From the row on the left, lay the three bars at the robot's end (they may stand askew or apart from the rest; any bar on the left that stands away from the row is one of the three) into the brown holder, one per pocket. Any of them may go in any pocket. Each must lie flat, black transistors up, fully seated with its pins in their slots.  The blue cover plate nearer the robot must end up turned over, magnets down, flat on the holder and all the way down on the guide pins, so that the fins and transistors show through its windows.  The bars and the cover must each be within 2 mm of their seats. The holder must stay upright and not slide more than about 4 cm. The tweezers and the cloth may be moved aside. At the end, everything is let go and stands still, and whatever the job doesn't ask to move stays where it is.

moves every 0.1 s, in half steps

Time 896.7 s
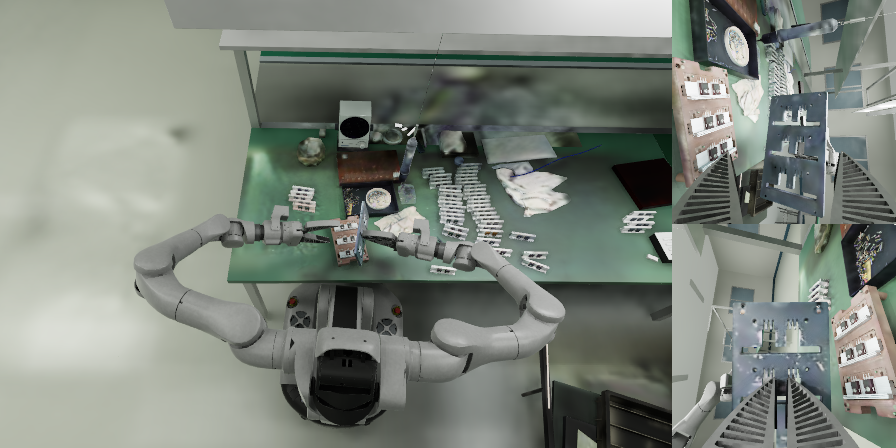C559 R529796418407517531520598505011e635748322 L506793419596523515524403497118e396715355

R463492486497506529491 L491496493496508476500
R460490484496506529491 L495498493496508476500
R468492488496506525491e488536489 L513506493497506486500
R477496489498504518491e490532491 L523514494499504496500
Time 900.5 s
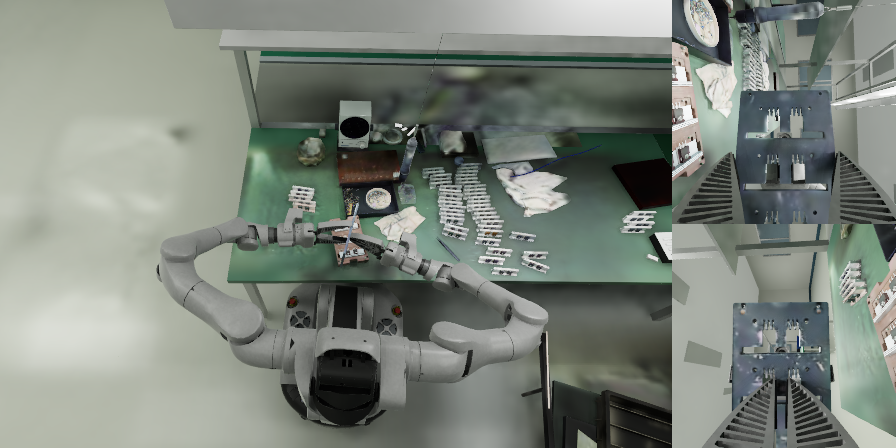C559 R519793415407492537492600503011e631758320 L519793419599507510508400498112e406722366

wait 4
R500500500500500500514
R500500500500500500511
R500500500500500500509
hold
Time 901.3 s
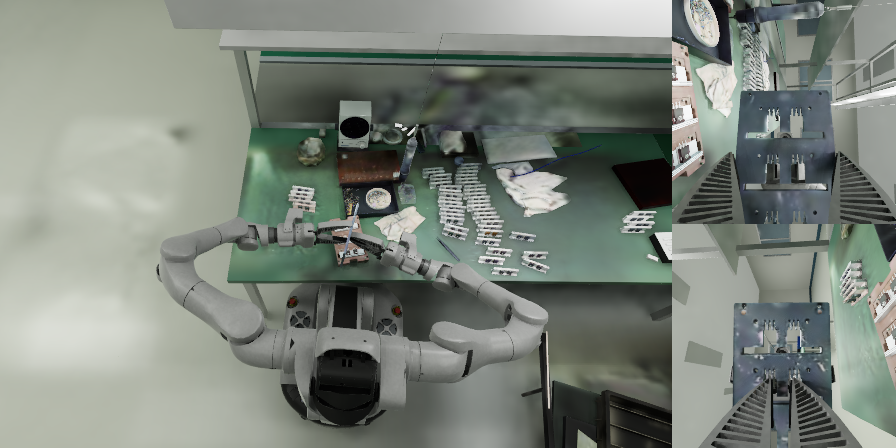C559 R519793415408491537492600503020e631758320 L519793419599508510508400498112e406722366

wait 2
R528504488
R556506478
R553512477
R555514474 L501506504501498508490
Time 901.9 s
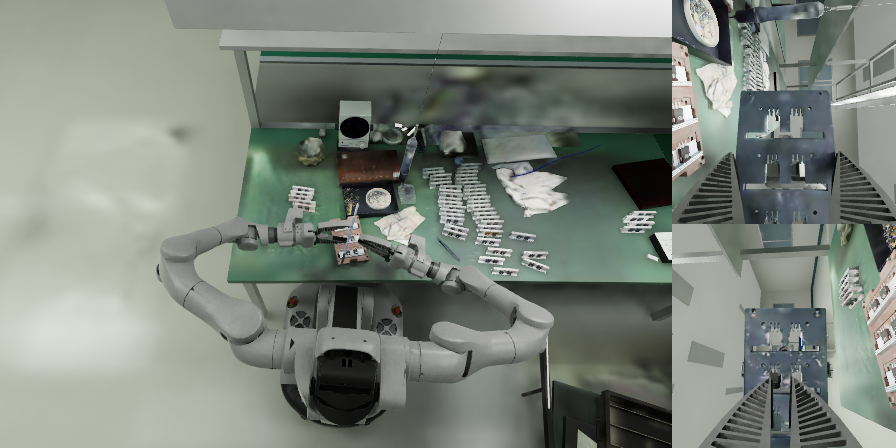C559 R528793412408490537491600504020e633756317 L519794419599509510509400498112e405722366

R561514470 L501510508500496517490
R570516469 L500508511500494519490
R569514467 L500508513504494522490
R569514467 L500510513503492527490
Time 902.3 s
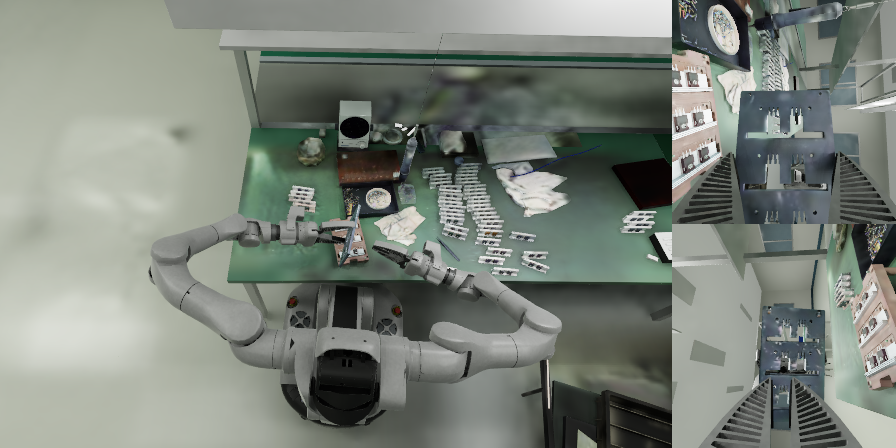C559 R541794406408490537491600504020e635753312 L520797421596524514525403498112e402717363

R558514473 L500504513502494523490
R531512485 L499506515502494525490
R510508492e500508489 L500514517503490533490
R502506493e499508490 L502512518504490535490
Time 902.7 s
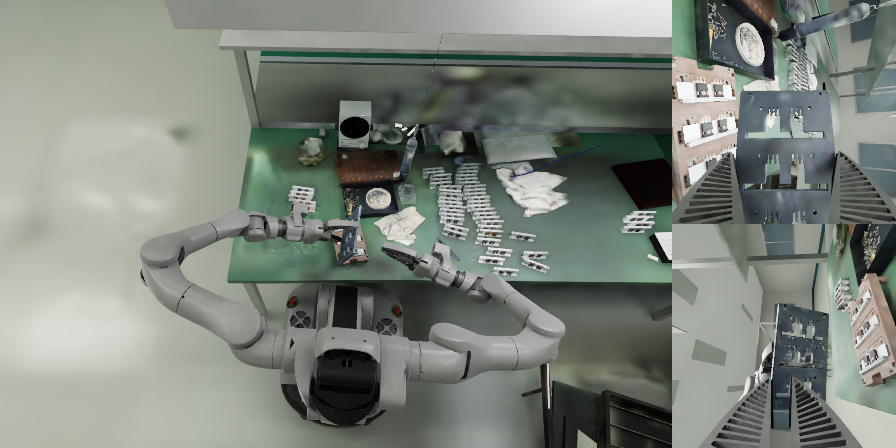C559 R547794405408490537491599505020e636752310 L520800423587544519545411500112e399710359

R500520487 L500510519503492533490
R499514492 L500512519504492535490
R500508494 L503514516502490535490
L505514515502490535490
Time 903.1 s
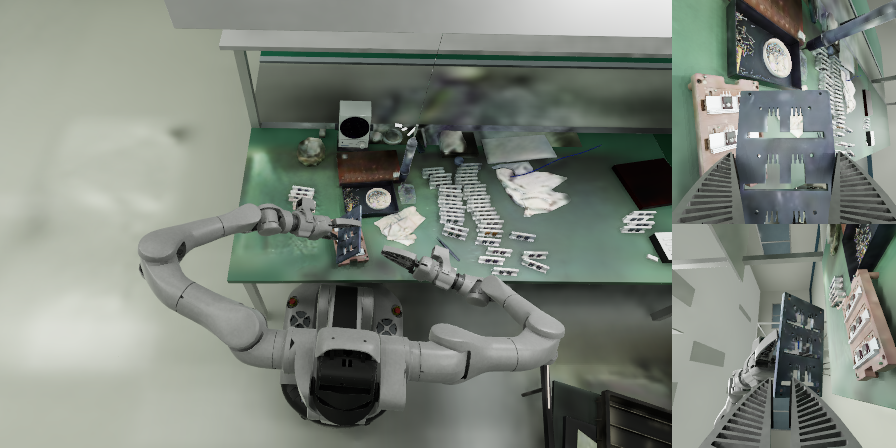C559 R547796403408491537491600503020e636753309 L519805426571565525567426503112e401704360

L504516518504492535490e526482527
L506516517504494535490e535486534
L503530509500492536490
L505530509500492536490
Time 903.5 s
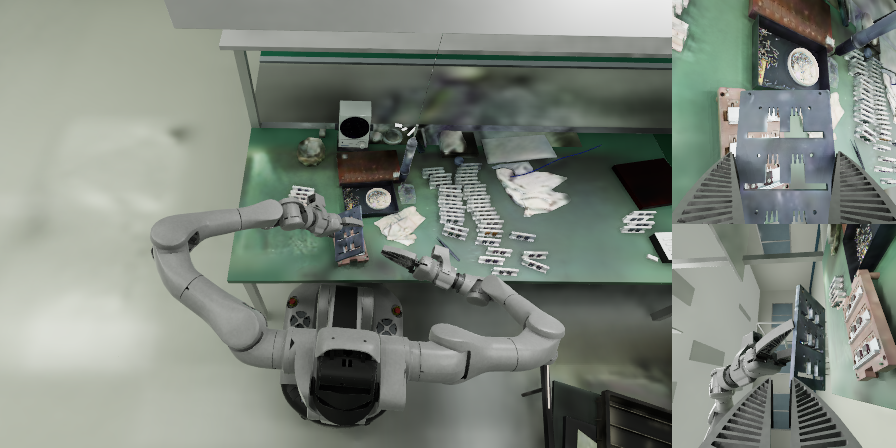C559 R547796404408491537492600503020e636753310 L519809430550581530583445507112e410700367

L507524513502492535490
L505522515503492537490e575494550
L504522518503492537490e583500549
L503536508500492536490
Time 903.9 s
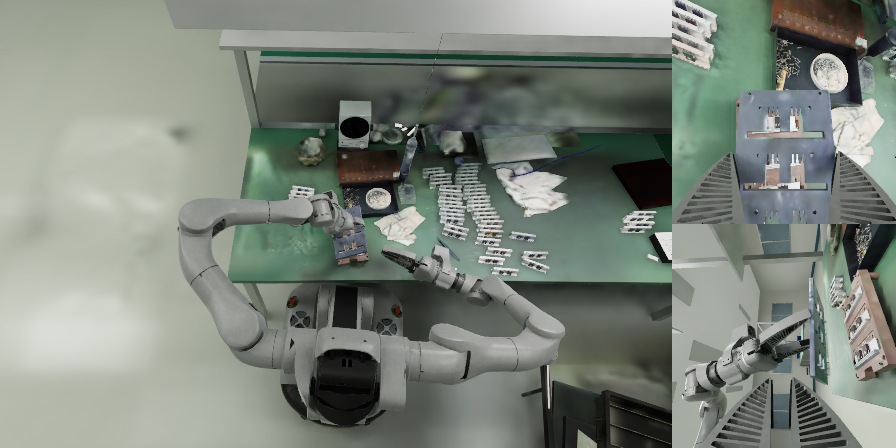C559 R547796403408491537492600503020e636753309 L519813433525591534594469512112e426697377

L505532509502492535490
L507532514502492535490
L508538512501492534490
L508528506501496521490
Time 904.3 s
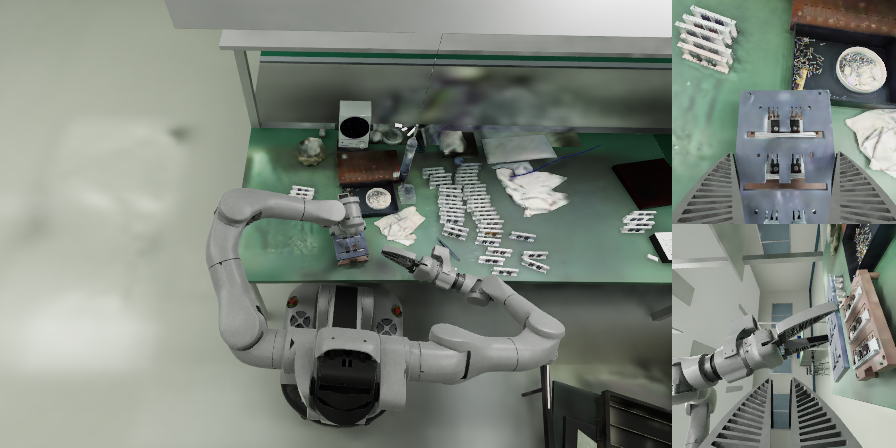C559 R547796403408491537492600503020e636753309 L519821435502594535598492518112e447697383

L506518506503500509490
Re497510492 L500520506502498506490
Re497510492 L497522503
R499514492 L499520503
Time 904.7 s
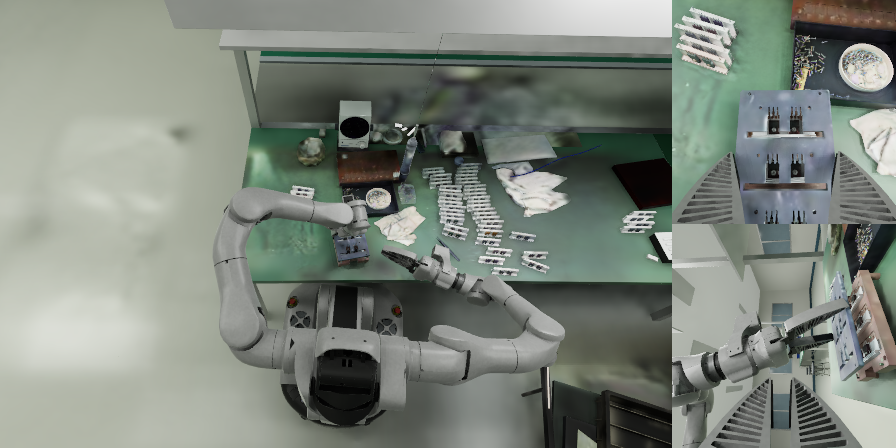C559 R547795404408491537492600503020e635754309 L520823436498593536598495518112e453697383

L496518501499498504490
R501490508 L499516503
R499494504 L498516501
R500500500 L496518499
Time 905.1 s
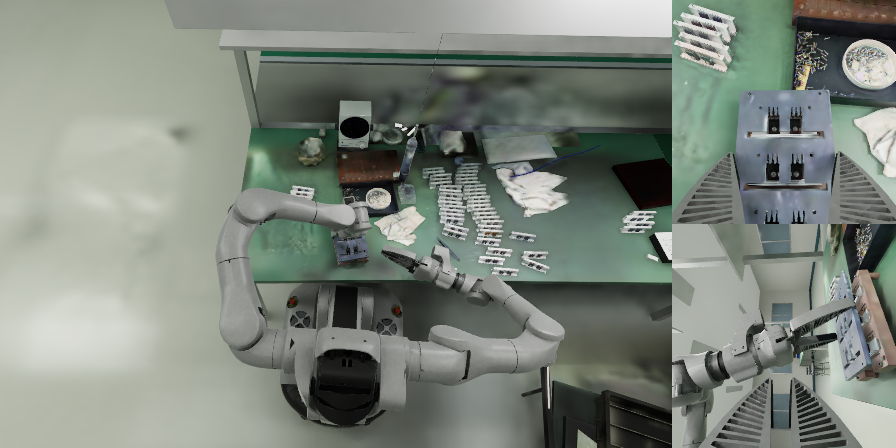C559 R547796404408491537492600503020e635754309 L520826436497594535598496519112e455698384

L498516501
L499512503
L497506503
L497504503
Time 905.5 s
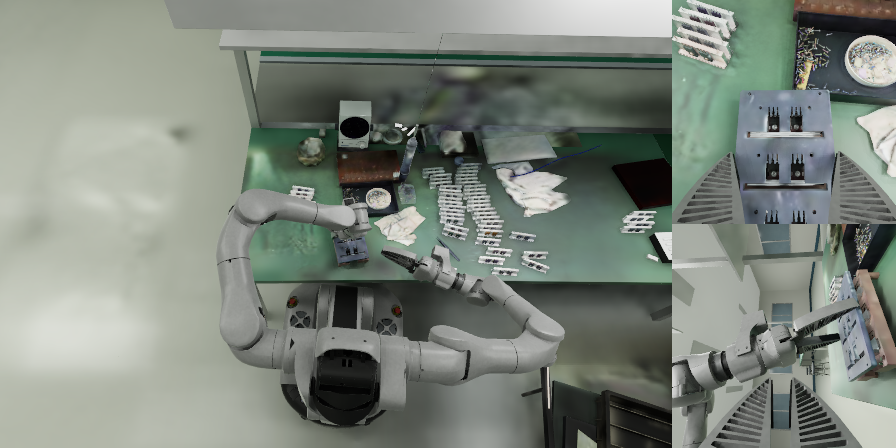C559 R547796403408491537492600503020e635754309 L520828436497594535598497519112e455699384

L499504503
L499504503
L499502503
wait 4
L498502501
L499502503497500499490
